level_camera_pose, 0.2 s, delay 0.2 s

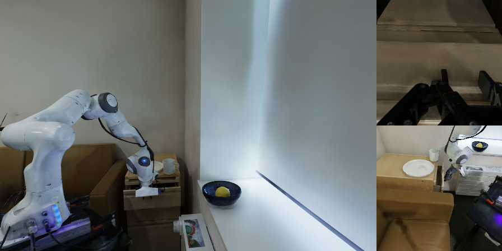R -275 648 1176, -8 88 46, -99 -2 -14, 47. Camera 737, 0 14 99, 100 0 0
R431662544492588546401498486047

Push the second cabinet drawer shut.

R432665559493588548401499486047
